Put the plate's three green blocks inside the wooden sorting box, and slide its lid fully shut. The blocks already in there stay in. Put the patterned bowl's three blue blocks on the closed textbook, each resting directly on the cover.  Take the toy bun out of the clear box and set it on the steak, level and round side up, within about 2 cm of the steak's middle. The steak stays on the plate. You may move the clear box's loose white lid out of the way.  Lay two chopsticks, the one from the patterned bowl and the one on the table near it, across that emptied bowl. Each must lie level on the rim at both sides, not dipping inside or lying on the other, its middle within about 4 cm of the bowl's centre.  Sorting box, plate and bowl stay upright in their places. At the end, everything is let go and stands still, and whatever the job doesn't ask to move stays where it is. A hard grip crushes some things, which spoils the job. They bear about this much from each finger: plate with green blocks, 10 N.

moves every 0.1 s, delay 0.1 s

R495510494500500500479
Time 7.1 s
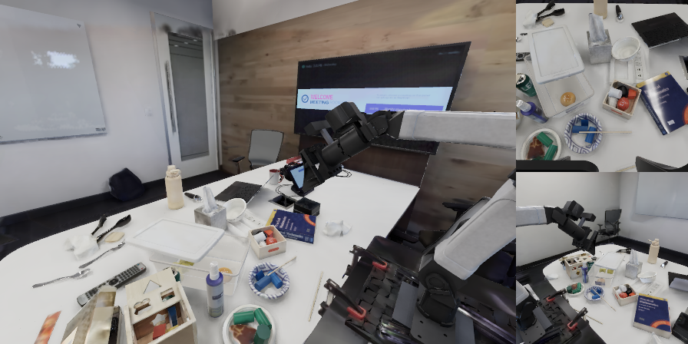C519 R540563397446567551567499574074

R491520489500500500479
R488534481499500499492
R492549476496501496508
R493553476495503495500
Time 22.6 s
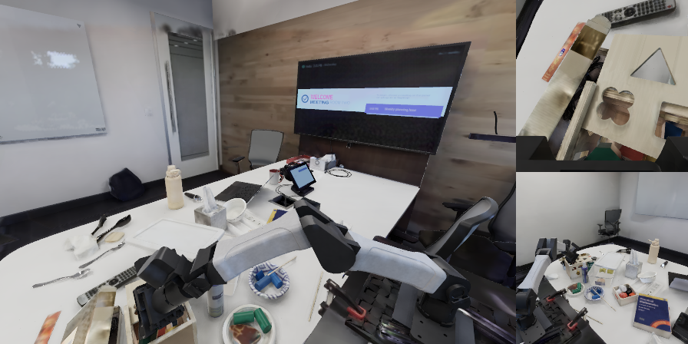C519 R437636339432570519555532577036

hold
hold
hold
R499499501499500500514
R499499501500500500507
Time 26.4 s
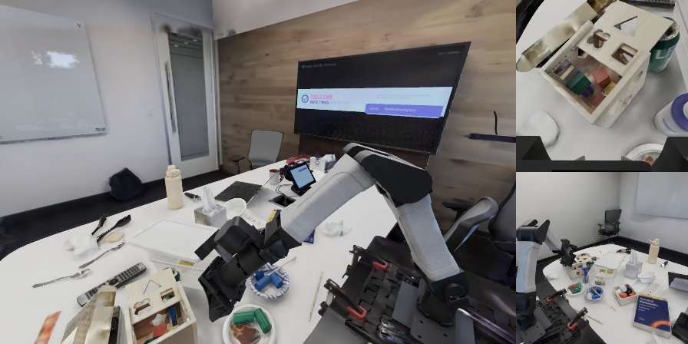C519 R478625343433574500522520595041

R538496504506482505500
R538496505506482506500
R538497505505482506500
R537498506505481506500
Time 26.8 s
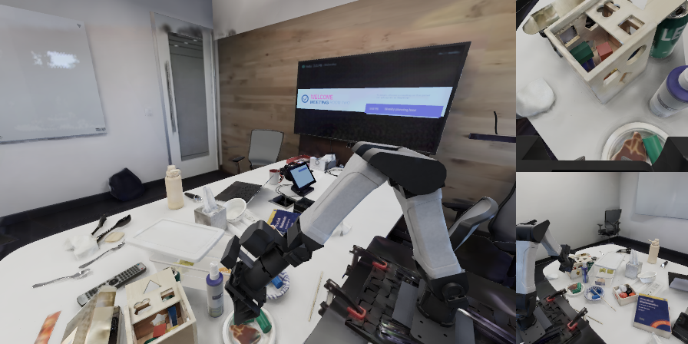C519 R492629344433574492506516599041

R537499507506481506500
R536499509506481506500
R535499511506482507500
R532498515505482508500
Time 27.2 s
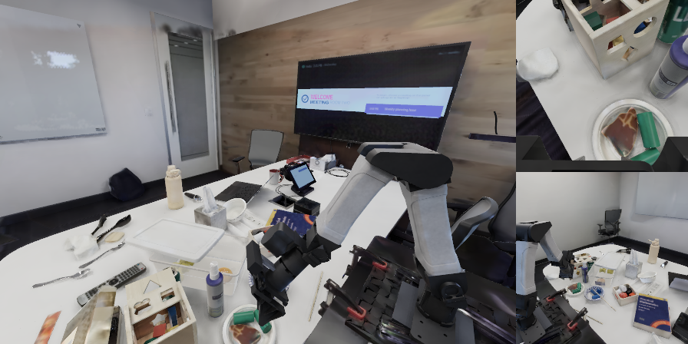C519 R505634348434574484490513599041

R530498517505482508500
R528501518504482507500
R526505518504483506500
R519504513503485505500
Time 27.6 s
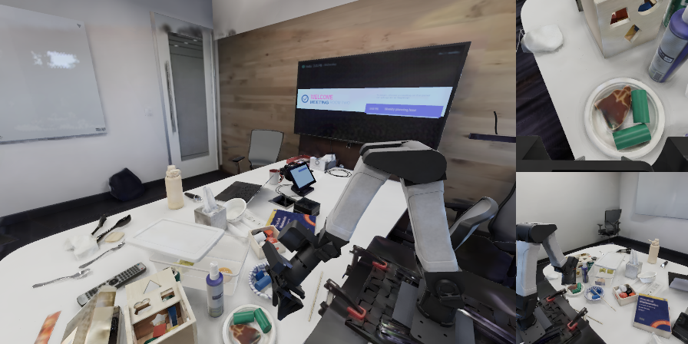C519 R516638355435572476476511597041

R513503517504485505500
R508501521504485506500
R501497521505488508500
R493497521506488510500
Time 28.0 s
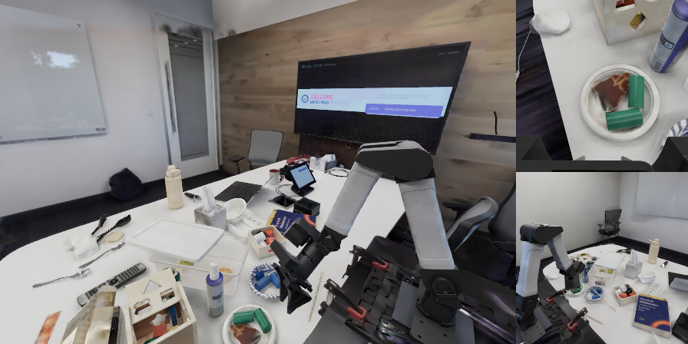C519 R522641361438572469466510593041

R493501517505489508500
R497505515504490506500
R498503512503492505500
R492500506503494505500
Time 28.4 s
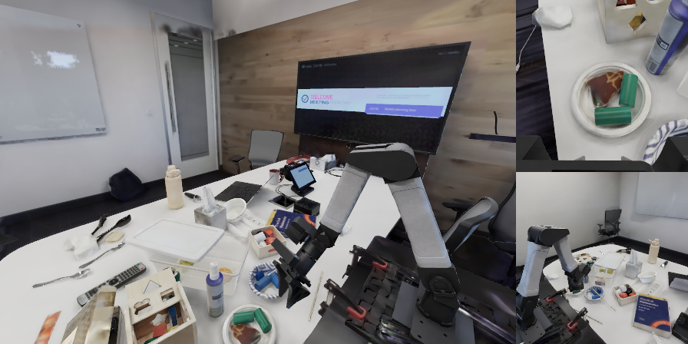C519 R522644366437570466457506590041

R487498503503495505500
R486498501503496504500
R486498501503497504500
R485497499503496504500
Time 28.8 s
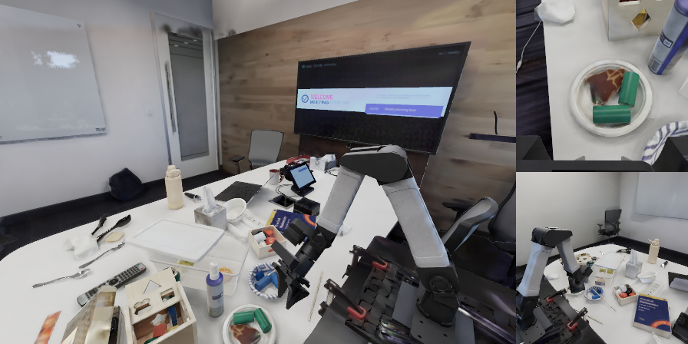C519 R522646367438569464454505589041

R485498497502496504500
R486497497502496504500
R488495498502497504500
R489494499502498504500
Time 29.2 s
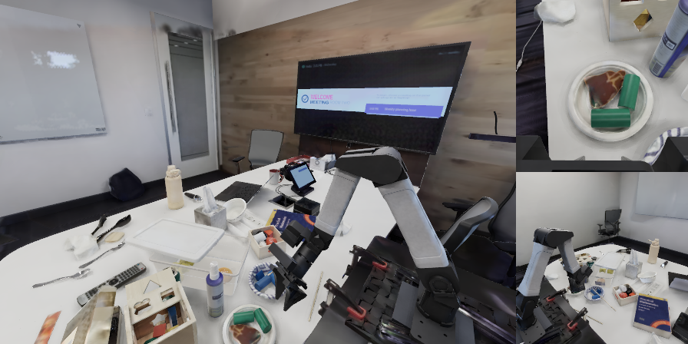C519 R520647366438569463453505588041

R489493500503498504500
R491493499502498503500
R491493499502498503500
R491493500502498503500
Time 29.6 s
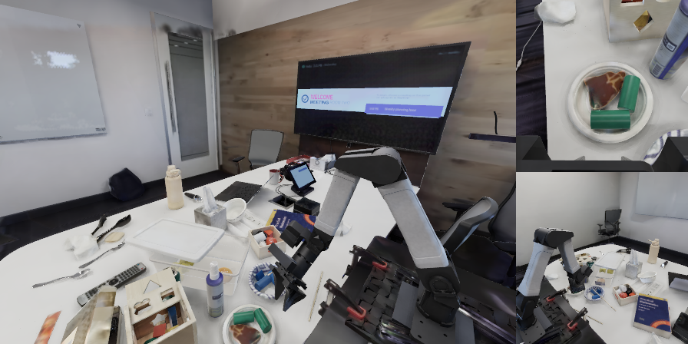C519 R519647366438569463452504588041

R492494500502498503500
R494494501502499503500
R496495501
R498496501
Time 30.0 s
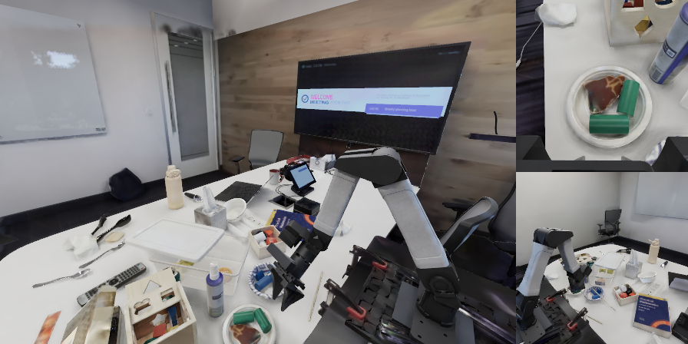C519 R518647366437568463451502587041

R499496501
R499496501
R499496501
R499497501
R500498500
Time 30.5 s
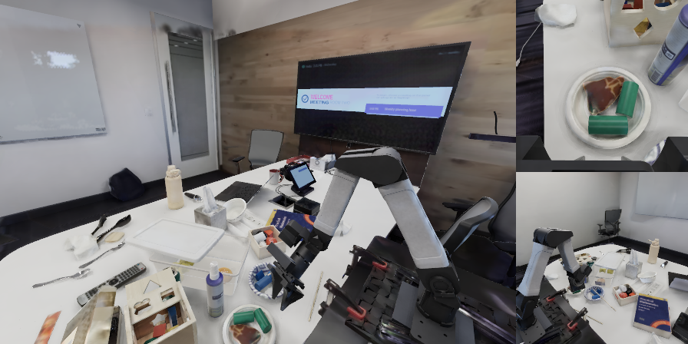C519 R517646366437568463451501587041

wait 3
R502501499
R502501499
R502501499
R502501499
R502501499
R502501499
R502501499
hold
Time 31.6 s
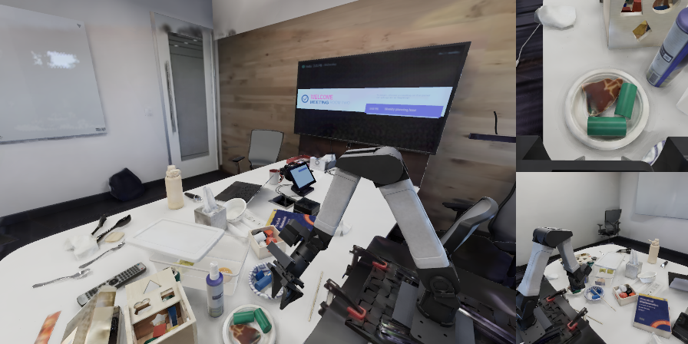C519 R517646366436568463450501587041

hold
hold
hold
R496503499499500500533
R493507498499501500533
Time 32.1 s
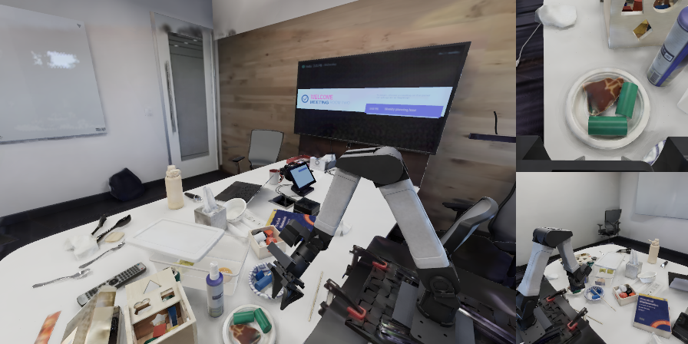C519 R517646366436568463450501587048

R490510498499501500519
R492514496
R494517496497501497500
R493516498497502497500
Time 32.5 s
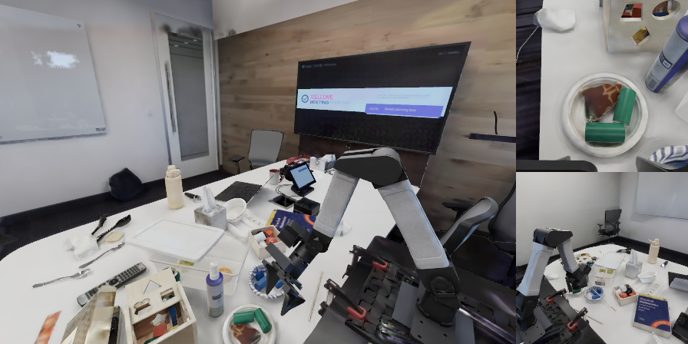C519 R515646365435566463450499587074

R490514500498502498500
R490514500498502498500
R492514500498502498500
R495512501498502498500
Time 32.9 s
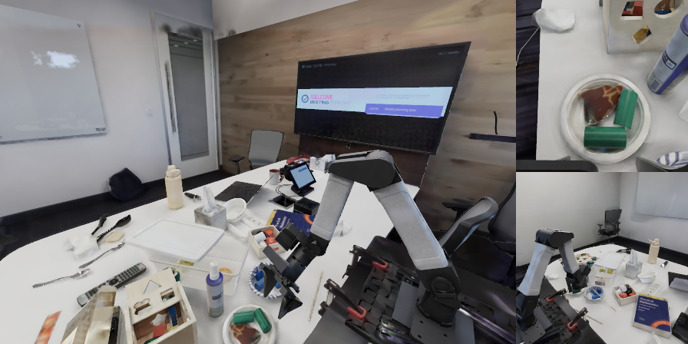C519 R513648365435566463450500587074

R496511501499502498500
R496509502
R497510501499501497500
R498510501499501497500
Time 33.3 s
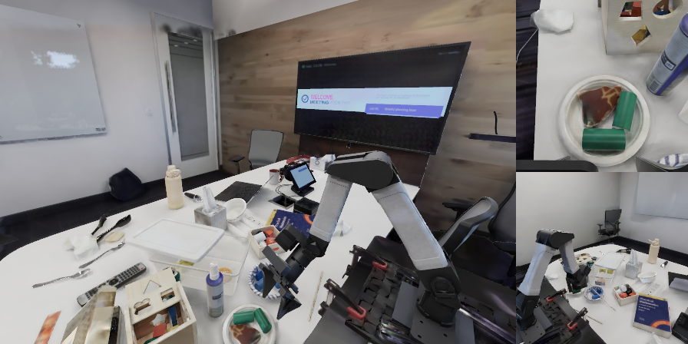C519 R512648365434565463451499587074

R498510501499501497500
R500509500499501497500
R501506500499501497500
R501503501
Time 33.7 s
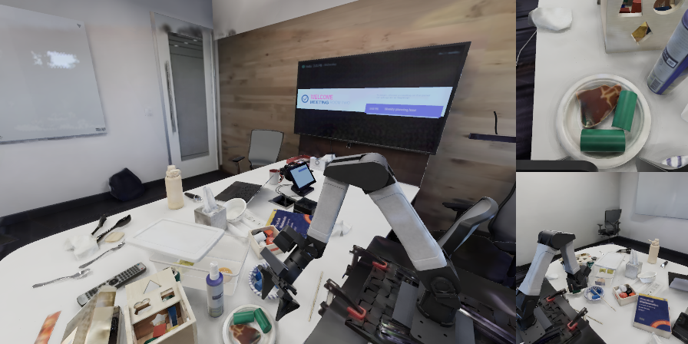C519 R512650365435566462451501587074

hold
hold
R496503498
R492506495
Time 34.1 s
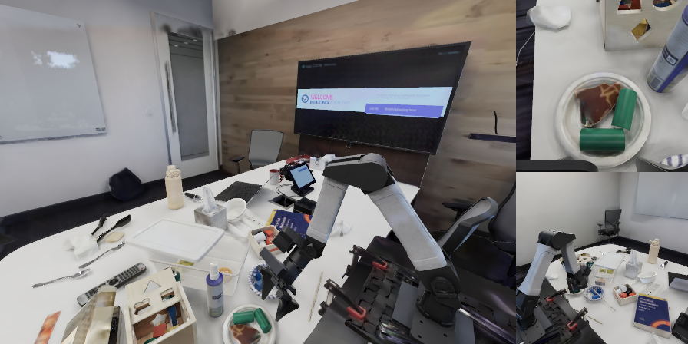C519 R511651365435567463451501587074

R490508494
R489508494
R489507497
R490506498
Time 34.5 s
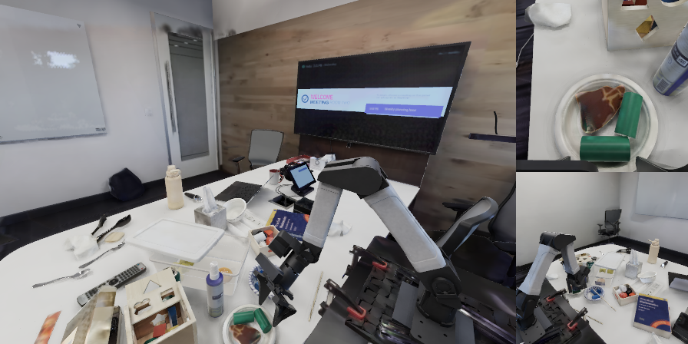C519 R509654363437567462451503587074

R492505498
R493505498
R493505499
R493506499
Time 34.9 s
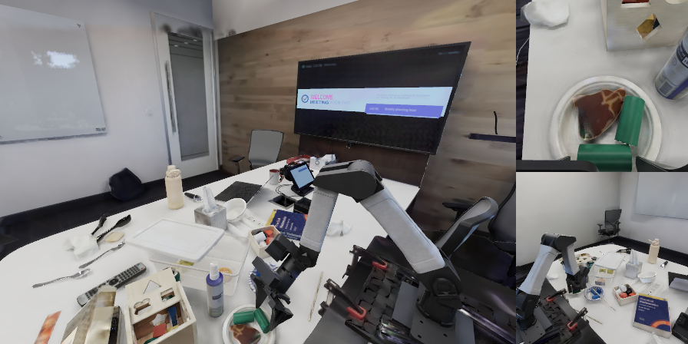C519 R507656361437567462451503587074

R494505499
R496502500
R497500500
R497499501
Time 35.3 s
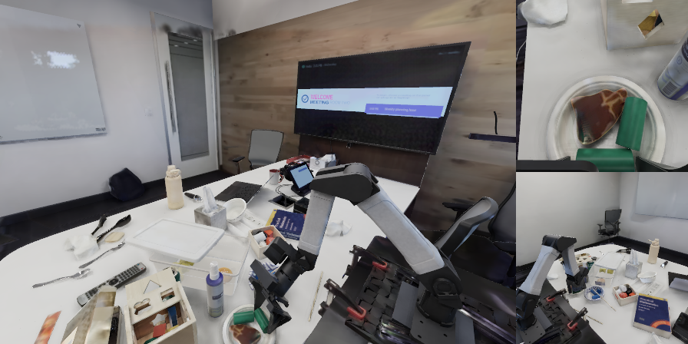C519 R506658361437568462451503587074

R497499501
R497499501
R498499501
hold
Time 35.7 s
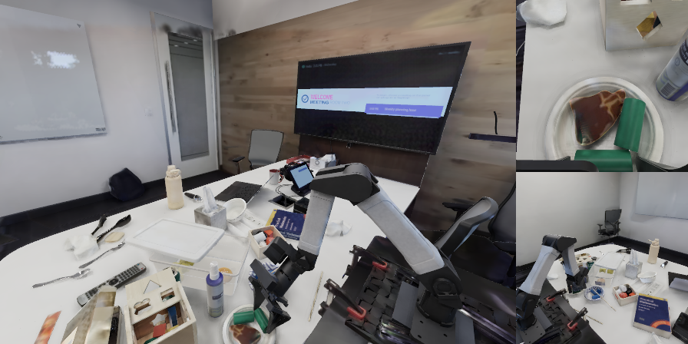C519 R506658361436567463451502587074

hold
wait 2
R500500500500500501460
R500500500500500501460
R501500499500500500460
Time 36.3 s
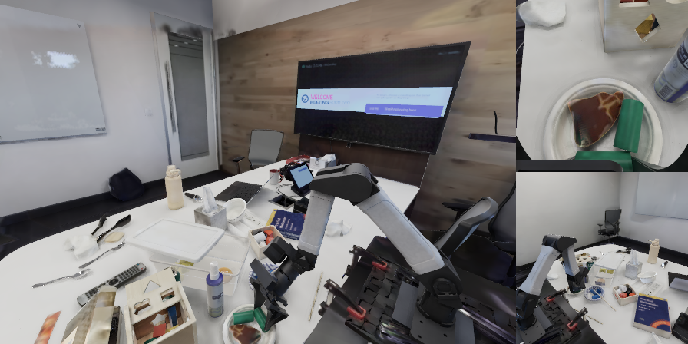C519 R505658362435567463451501587058

R502501499499500499460
R502501499499500499460
R502500499500500499460
R498489501500500501490
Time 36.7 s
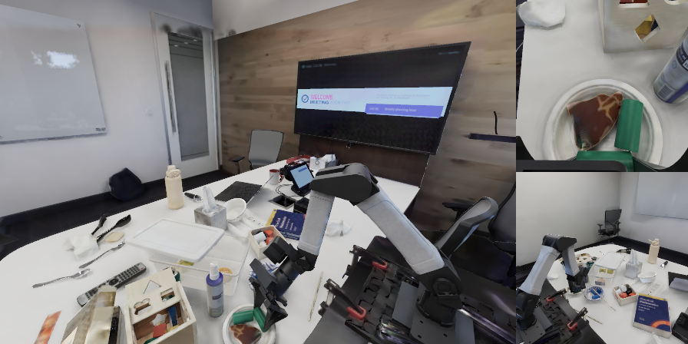C519 R505658362435567463451501587056

R494479503501500503490
R493473503502500504490
R492469504502500504490
R497469501502500503490
